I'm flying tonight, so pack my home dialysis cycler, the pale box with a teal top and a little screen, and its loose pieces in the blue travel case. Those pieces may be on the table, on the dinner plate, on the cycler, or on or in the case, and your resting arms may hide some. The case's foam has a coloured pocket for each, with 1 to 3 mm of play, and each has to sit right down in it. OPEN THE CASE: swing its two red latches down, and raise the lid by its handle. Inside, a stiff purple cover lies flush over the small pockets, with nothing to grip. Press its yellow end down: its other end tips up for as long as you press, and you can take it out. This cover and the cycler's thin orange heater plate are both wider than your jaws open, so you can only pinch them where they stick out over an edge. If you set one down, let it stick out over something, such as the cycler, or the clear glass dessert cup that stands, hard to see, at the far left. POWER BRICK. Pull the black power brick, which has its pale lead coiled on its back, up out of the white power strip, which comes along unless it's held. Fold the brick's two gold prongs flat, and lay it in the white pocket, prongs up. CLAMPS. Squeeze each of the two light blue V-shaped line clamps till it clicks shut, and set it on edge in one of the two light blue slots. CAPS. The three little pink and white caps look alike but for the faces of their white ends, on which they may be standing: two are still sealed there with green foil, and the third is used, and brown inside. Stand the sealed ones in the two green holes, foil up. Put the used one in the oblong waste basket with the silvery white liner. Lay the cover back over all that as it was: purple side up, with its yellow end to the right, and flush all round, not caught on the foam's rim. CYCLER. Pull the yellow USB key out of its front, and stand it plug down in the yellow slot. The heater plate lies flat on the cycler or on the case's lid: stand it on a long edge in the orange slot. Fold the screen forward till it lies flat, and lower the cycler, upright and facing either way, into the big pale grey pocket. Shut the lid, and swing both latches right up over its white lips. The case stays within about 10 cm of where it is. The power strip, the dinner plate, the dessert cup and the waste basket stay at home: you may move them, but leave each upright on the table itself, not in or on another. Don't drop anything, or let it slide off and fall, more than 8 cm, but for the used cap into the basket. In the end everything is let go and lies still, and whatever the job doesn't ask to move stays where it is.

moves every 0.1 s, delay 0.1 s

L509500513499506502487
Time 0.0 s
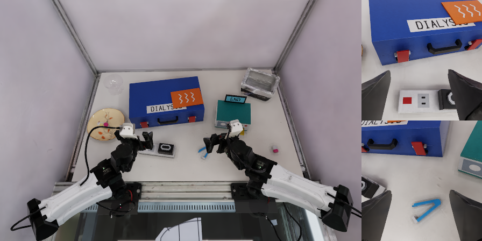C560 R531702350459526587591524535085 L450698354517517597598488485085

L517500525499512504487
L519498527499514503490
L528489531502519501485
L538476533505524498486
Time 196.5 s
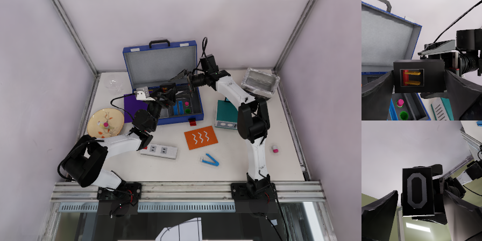C560 R486678397404527495524576440065 L479671393525473593581452465072

R542480479515495493500 L499501497
R541478470521493488500 L498503492
R543480466524494485500 L496504488
R545486465525494482500 L496508486499500500490
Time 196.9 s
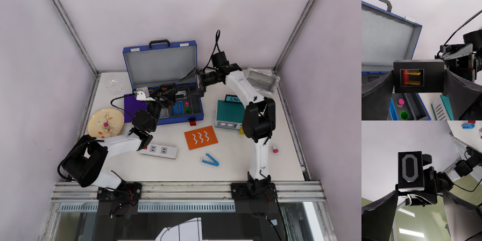C560 R498676394407535497532578447065 L479672392525474593581452465072

R547493466525495480500 L496506486498500501490
R547496469525495479500 L498511501492498504490
R547498471525495478500 L500519516486496508490
R547500471524495478500 L504530528479496512490
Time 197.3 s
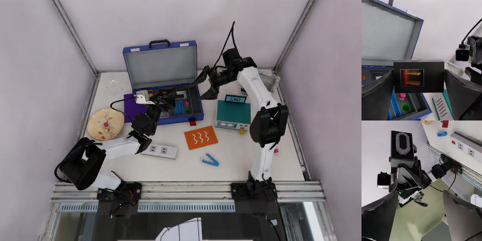C560 R511674386414552503547581465065 L479675390525478594582453467072

R547503472523496477500 L509533535476496513490
R547506472521496477500 L509539537473495514490
R547507474521496477500 L507546537471495515490
R548507476521496477500 L506548535470495516490
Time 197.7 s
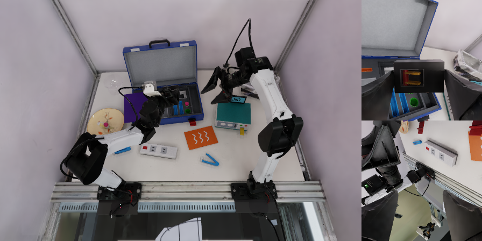C560 R524672379426566515564575483065 L483681399524499597588458478072

R548507476521496477500 L504547534470495515490
R548506477522496476500 L502546532471495515490
R548506478522496476500 L501545530471494515490
R548505480521496476500 L501545528471494515490
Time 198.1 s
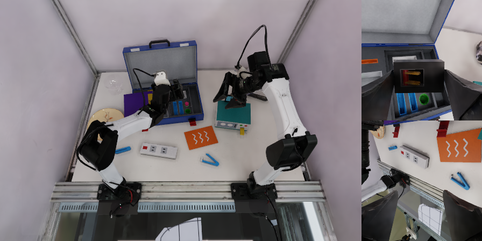C560 R538672371440575528578562499065 L486692411518526595594469490072

R548505481521496476500 L500545527470494515490
R548506483521496476500 L498544526470494515490
R548506483521496476500 L495544524470493515490
R546504486521496477500 L493540517473494514490
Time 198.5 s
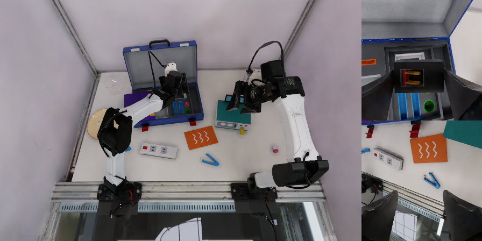C560 R551672363456579542589544510065 L491702423510549587598481500072

R545502489521496477500 L491536510475494513490
R539502494519496479500 L489531502478495511490
R535502497517496481500 L489525501481495510490
R530502500515496483500 L488520500483495508490
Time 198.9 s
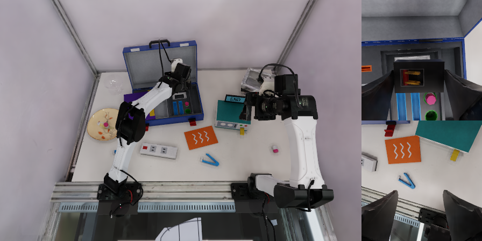C560 R564672356470577556595524518065 L493711430501565576600492505072

R528501501513496485500 L488518500485495508490
R525500501512496486500 L486515496487496506490
R523499502511496487500 L485513491490496505490
R519500503510497489500 L484510488491497504490
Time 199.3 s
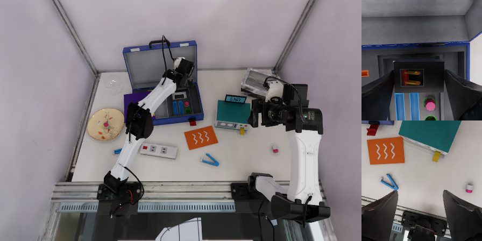C560 R571672352478574564597510521065 L494714433497571570600497507072

R513500506507497492500 L487508492494497502490
R508501509505497494500 L489509494496497501490
R505500511503498496500 L490511496496497501490
R504501511502498497500 L490513496496497501490
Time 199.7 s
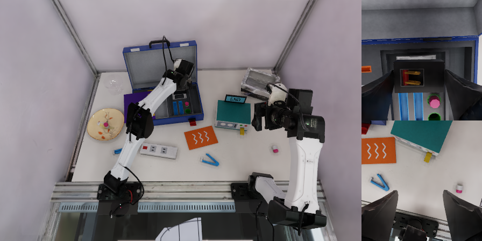C560 R574672351481572567597503523065 L492717431495574567600500507072

R504501510502499497500 L492508498498497500490
R504501510502499497500 L492508498498497500490
R503501508 L492507498498497500490
R502501505 L493501500499497499490
